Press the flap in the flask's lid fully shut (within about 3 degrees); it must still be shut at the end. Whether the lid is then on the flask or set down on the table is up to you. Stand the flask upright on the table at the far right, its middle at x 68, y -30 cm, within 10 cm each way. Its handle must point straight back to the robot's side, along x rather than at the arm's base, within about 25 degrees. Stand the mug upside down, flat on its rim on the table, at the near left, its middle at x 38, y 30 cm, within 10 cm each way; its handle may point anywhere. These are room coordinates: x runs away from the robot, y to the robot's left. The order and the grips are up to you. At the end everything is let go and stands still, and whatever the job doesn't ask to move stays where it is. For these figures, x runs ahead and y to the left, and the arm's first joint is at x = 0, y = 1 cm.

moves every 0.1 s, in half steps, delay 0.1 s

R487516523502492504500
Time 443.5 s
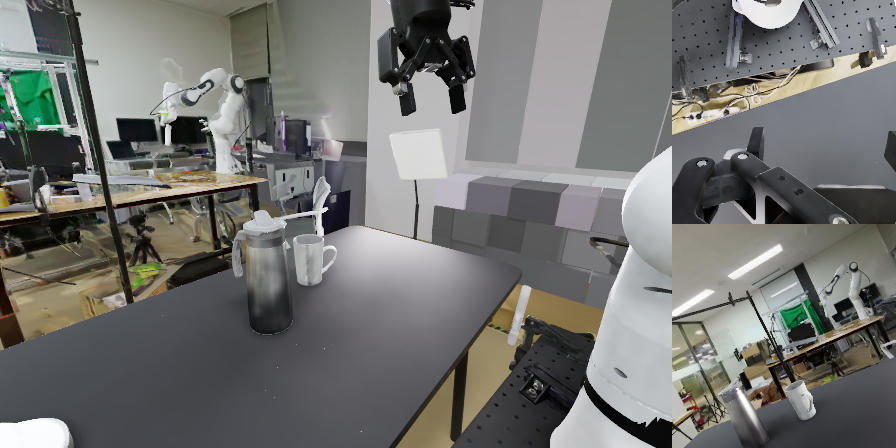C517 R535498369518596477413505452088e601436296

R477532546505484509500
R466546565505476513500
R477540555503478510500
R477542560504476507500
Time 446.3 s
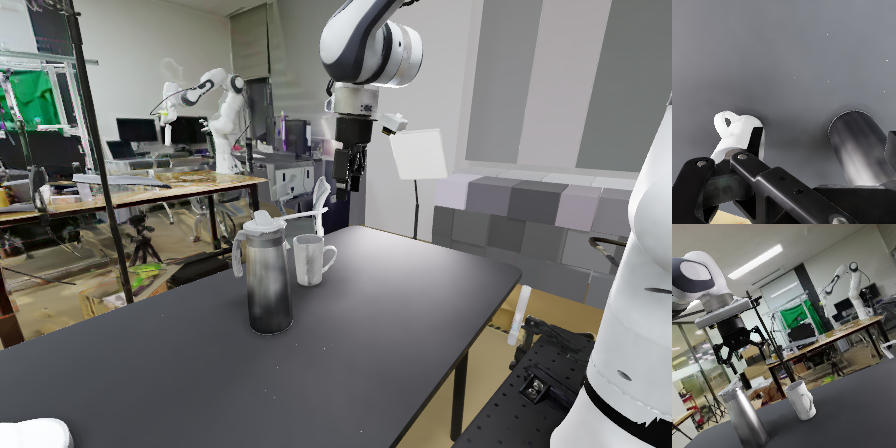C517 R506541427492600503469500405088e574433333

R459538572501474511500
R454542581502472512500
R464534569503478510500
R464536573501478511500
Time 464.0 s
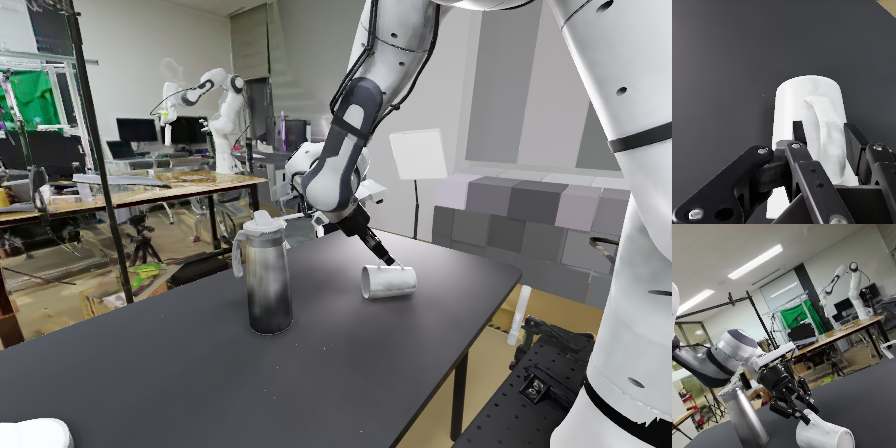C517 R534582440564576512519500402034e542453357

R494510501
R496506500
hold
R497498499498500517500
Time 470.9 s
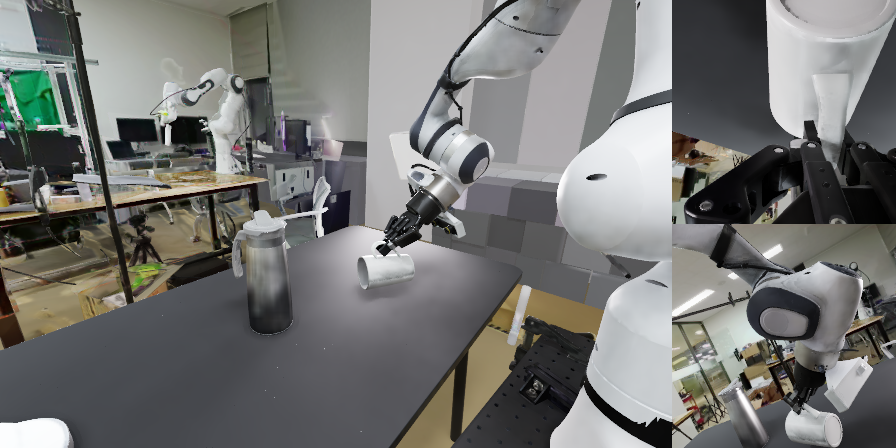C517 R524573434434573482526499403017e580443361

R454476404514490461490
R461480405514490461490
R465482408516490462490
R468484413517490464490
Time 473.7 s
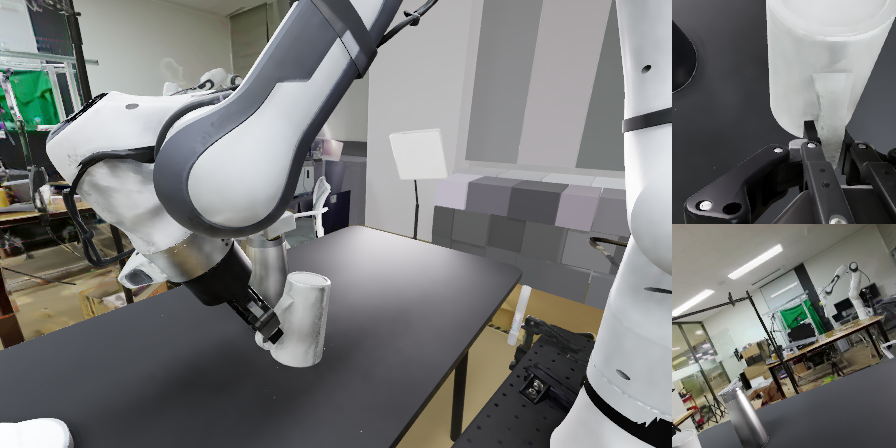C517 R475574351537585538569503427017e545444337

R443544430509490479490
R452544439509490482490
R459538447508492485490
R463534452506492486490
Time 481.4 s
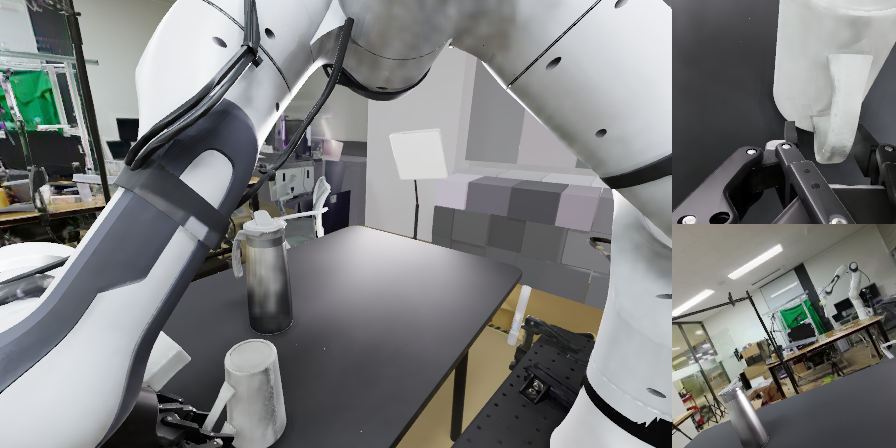C517 R462597334546571554576500435045e515472335

R511494499
R512496498
R499464485
R484430470
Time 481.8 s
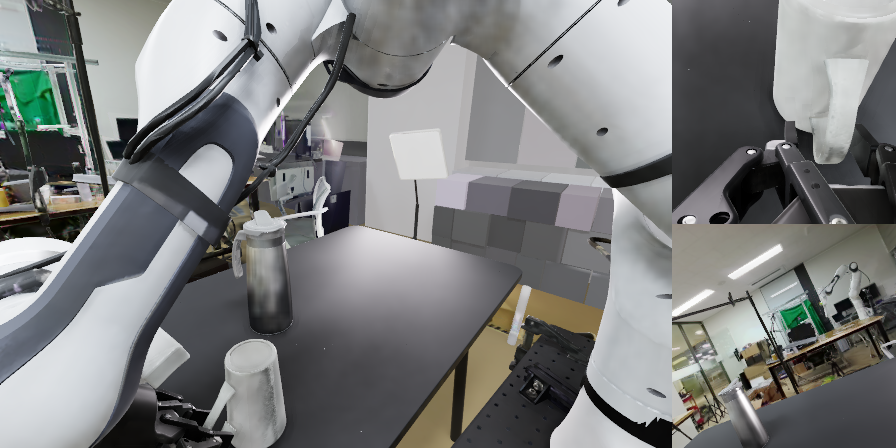C517 R462596334546571553575500434045e515470334

R468400465
R457382466
R460374496495510503495
R467372527489520506495
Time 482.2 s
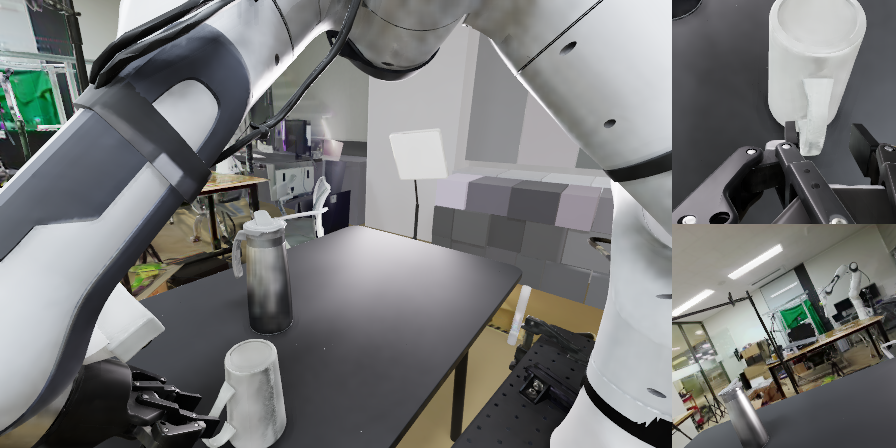C517 R459580328547571553574502432045e519465332

R475372560486530507491
R478374584483538511495
R483376597482542514491
R484378599482542514495
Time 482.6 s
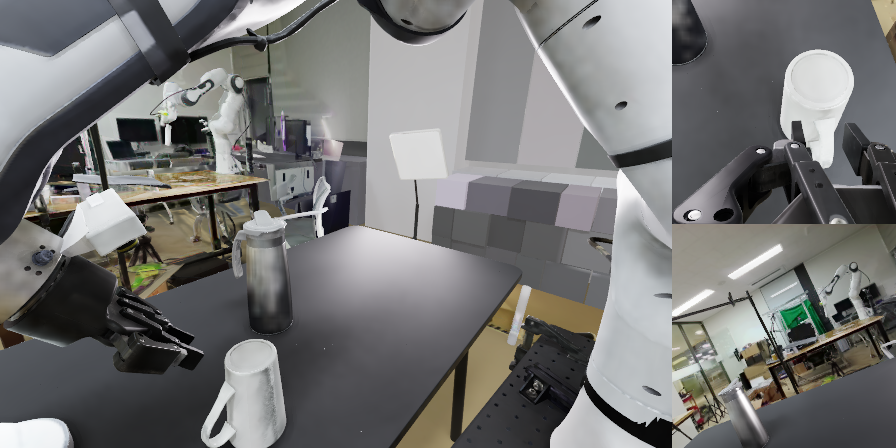C517 R457560338551576539559503419035e526457334

R484386599483542516489
R481392598484544517493
R481404598486544521489
R481412601488544520495
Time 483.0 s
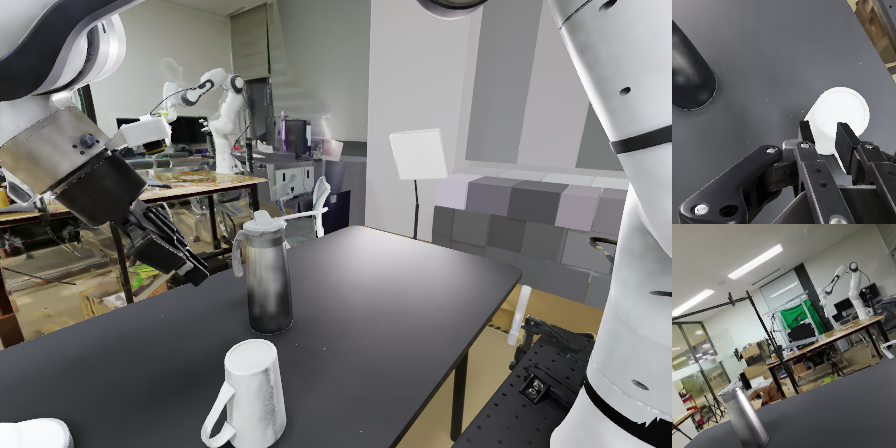C517 R456543353551583521536502407023e534451339

R482422602491546521490
R479430602491548521494
R479442597493548522490
R479452593495546521495
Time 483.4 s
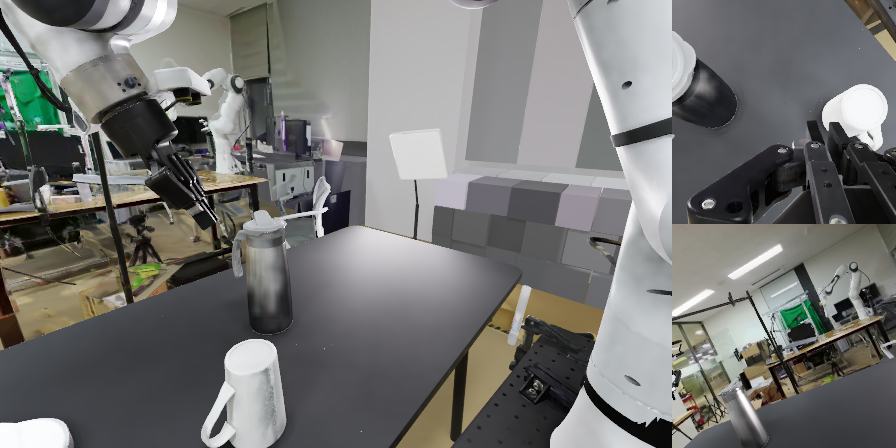C517 R454531368544589506513501401013e539449343

R481468571497536515495
R480478574499538516494
R477484580500540518494
R476492567501532515495
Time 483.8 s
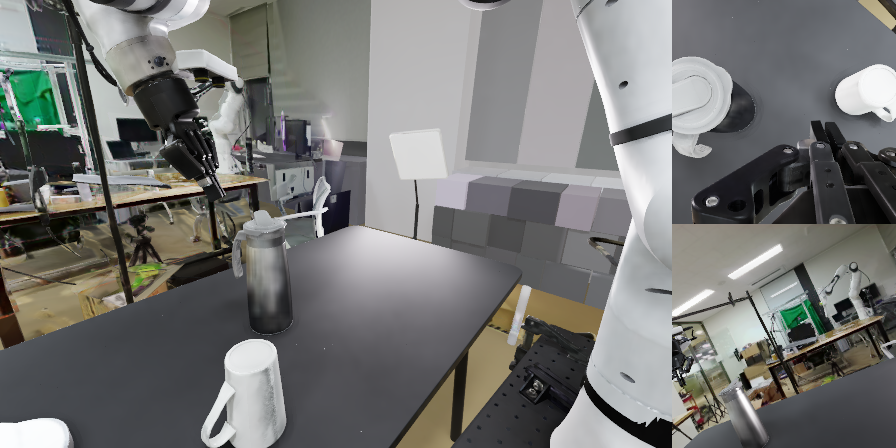C517 R454526379538593498493500400002e541449347

R476498578502536517500
R473502586504540520500
R475506572502532517500
R476512576502534517498
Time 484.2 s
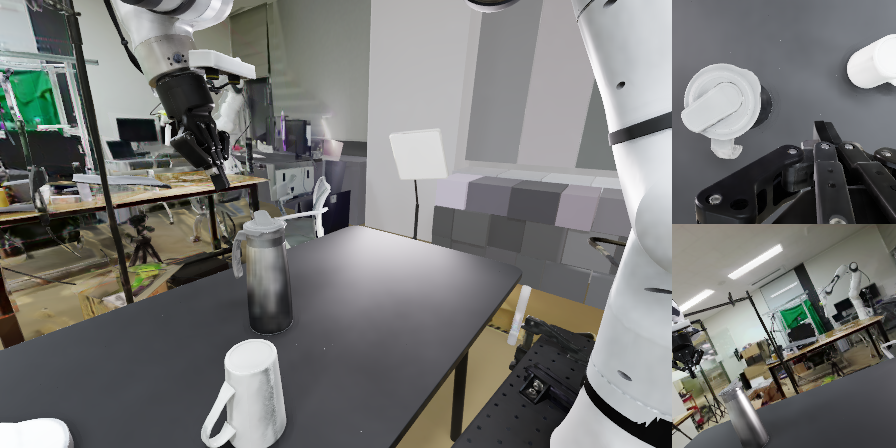C517 R453524389530595493476501403002e542449349

R476516574504534516498
R473518573504532516498
R477516555502522512498
R479520550503520510498
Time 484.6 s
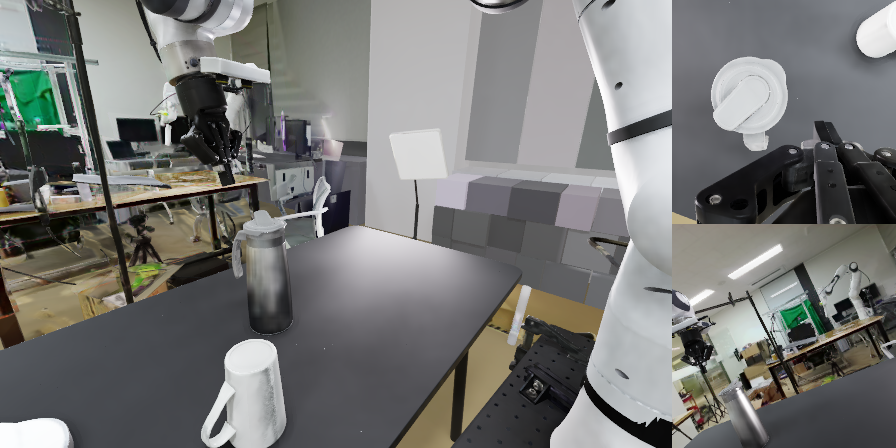C517 R452525397522597491461501408002e544449351

R477522546503518510498
R478524543503518510498
R479526542502516508498
R482524539501514506498
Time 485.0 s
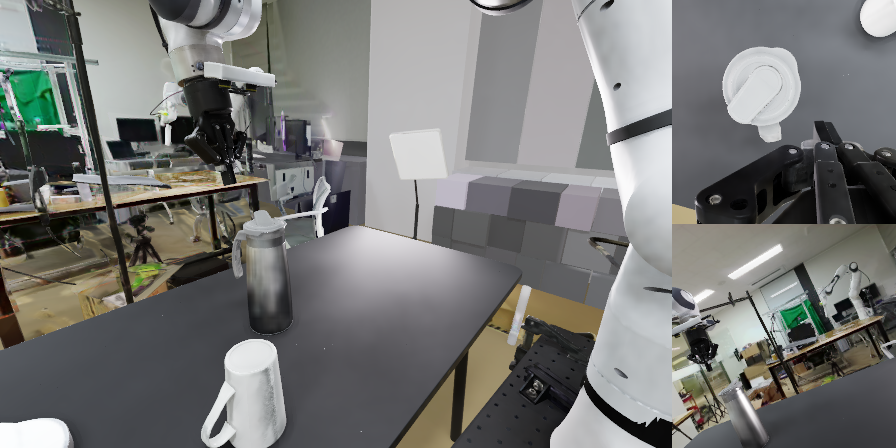C517 R451526402518598492454501411002e544449353

R484524538501512506498
R483524536501510506498
R483522536502510508498
R484522533501510506498
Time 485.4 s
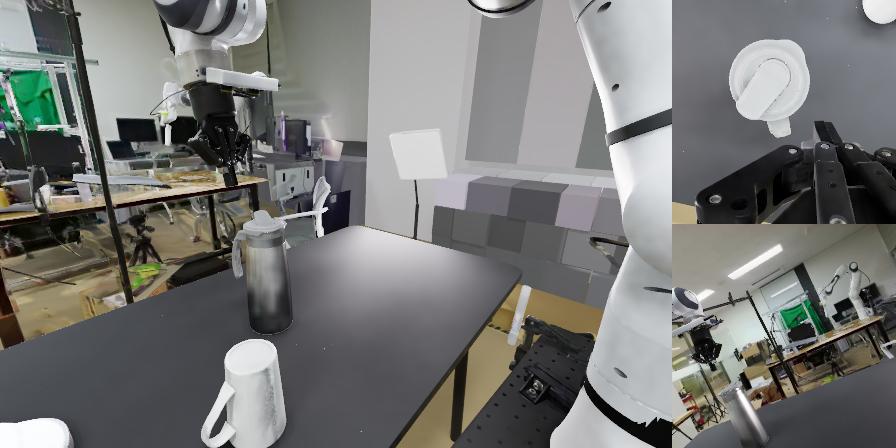C517 R450527405516598492450501414002e544450354

R485520528500508504498
R486518521500504504498
R487518518
R486516516
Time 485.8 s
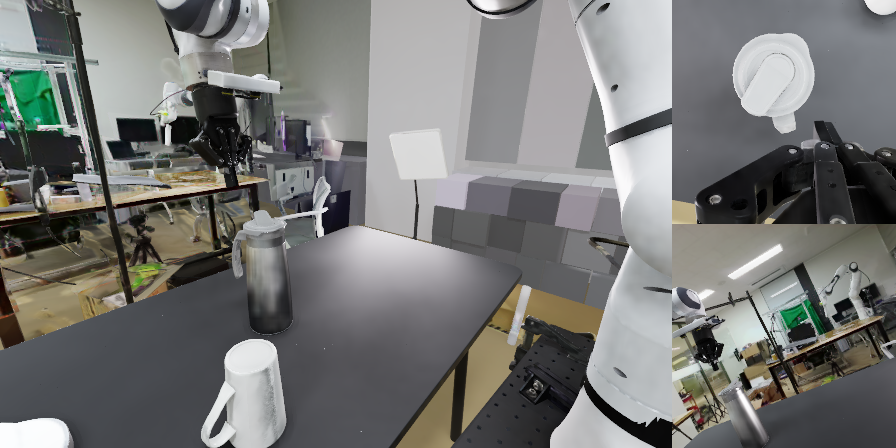C517 R450527406515599492448500415002e544450354

R489516517
R491516514
R492512511
R495504507
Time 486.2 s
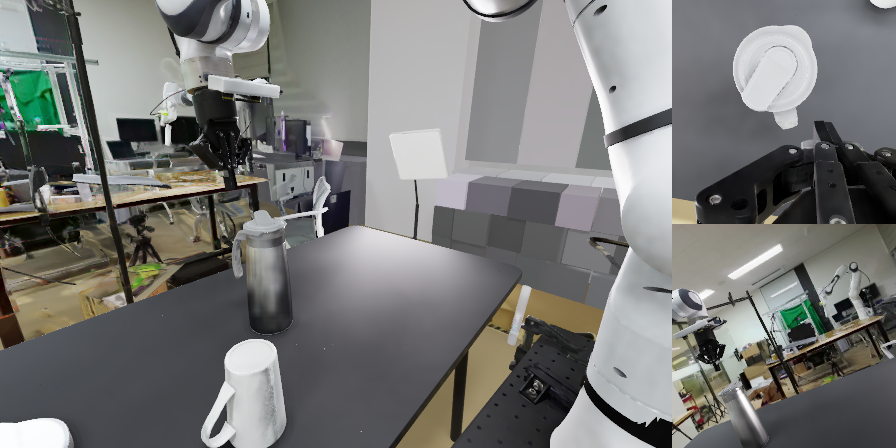C517 R449530408513599492447500415002e544451355

R496498505
R496494502
R498494501
R499496498
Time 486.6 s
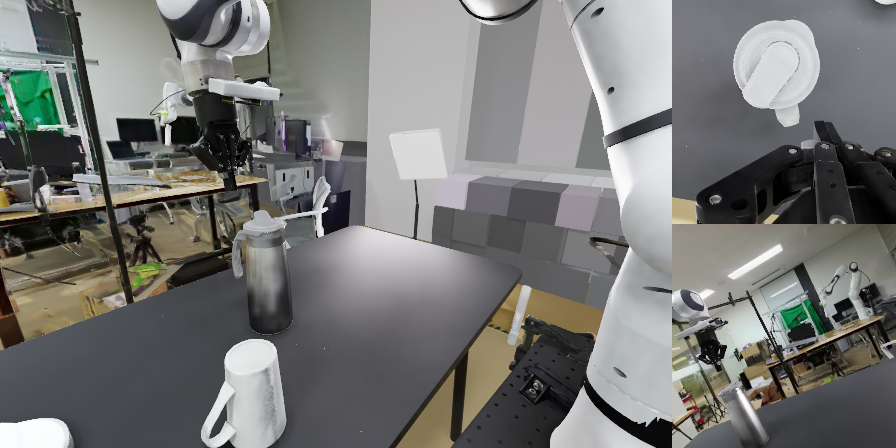C517 R449530408513599492447500415002e544451355

hold
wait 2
R526514507496488493498
R551526516494478489498
R567532524493470488498
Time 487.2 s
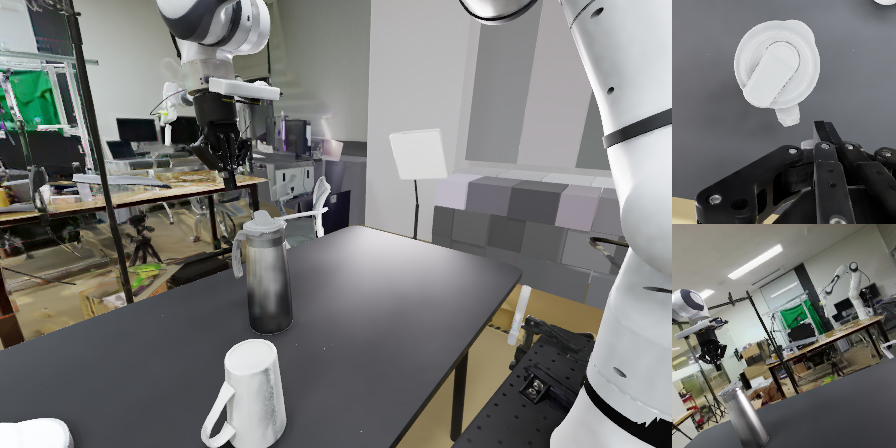C517 R450530408514599491449499414002e544451356

R580540532495466487498
R585542532497466486498
R579540526499468485498
R560540516501476488498
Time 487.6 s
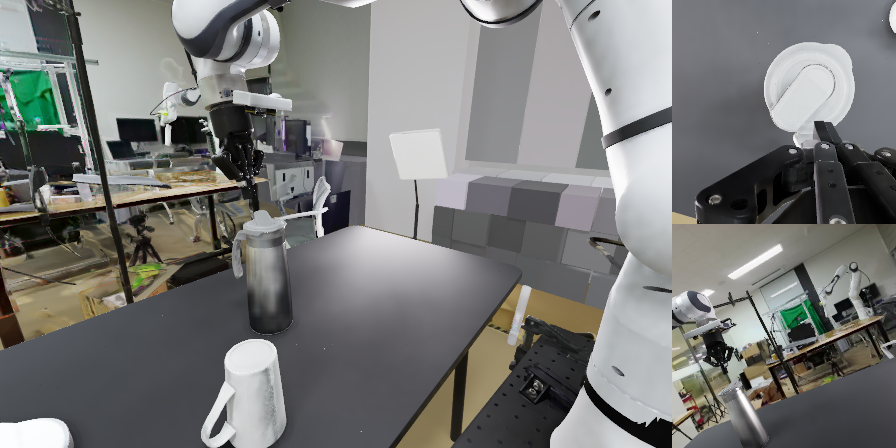C517 R459536413521597489462498408002e545452357

R542538507503484492498
R527536504503490494498
R519528506505492497498
R516526510504492500498
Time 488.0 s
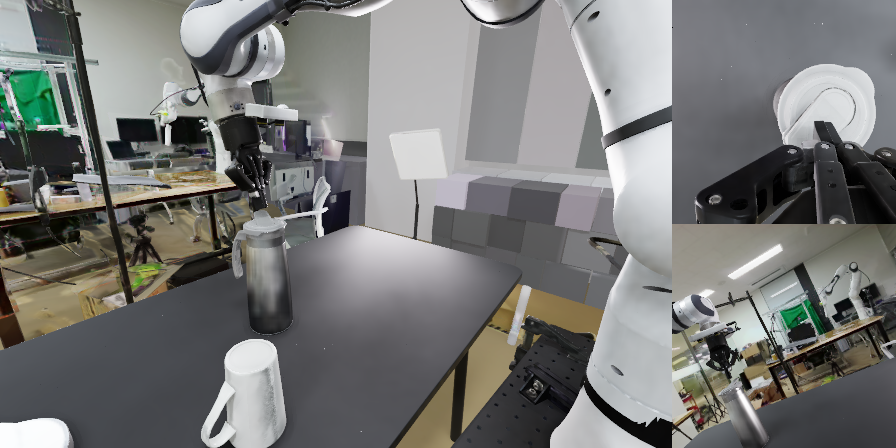C517 R462541412524596489465498406002e545452358

R515524510504492500498
R515524510506492499498
R515526510506494499498
R515526510506494499498
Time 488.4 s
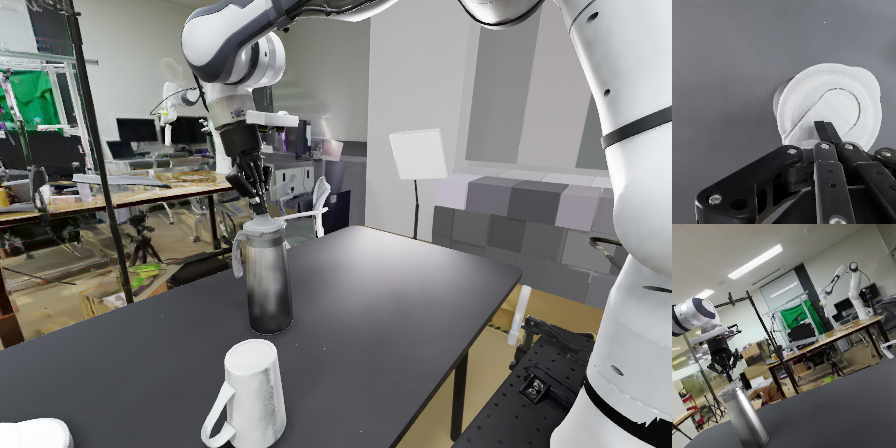C517 R462544412524596489466498406002e545452358

R515526510504494498498
R515520510504494498498
R515514510506494499498
R515512510506494499498
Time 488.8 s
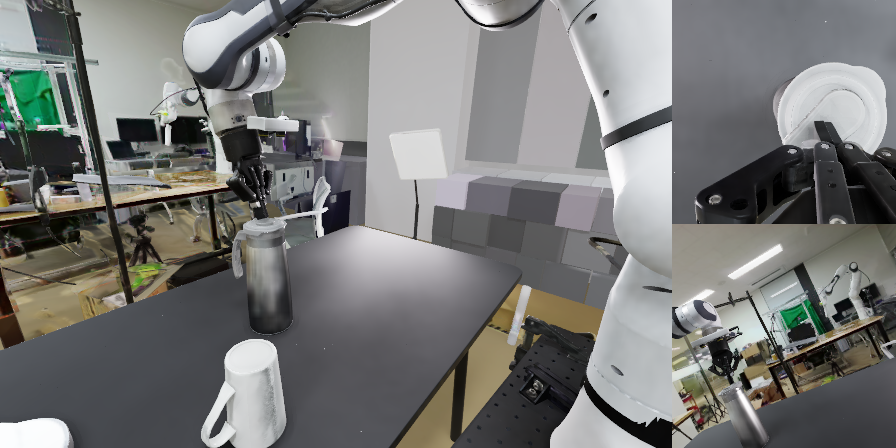C517 R462545412524596489466498406002e545452359

R515512510506494499498
R515512510506494499498
R515512510506494499498
R515512508504494498498
R515512503
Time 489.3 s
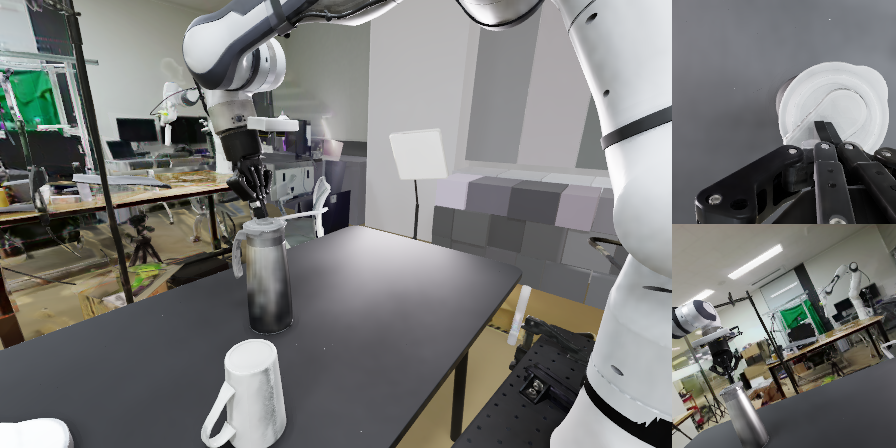C517 R462545413524597491467499406002e545452358

R515512503
R513512502
R513512502
R513512502
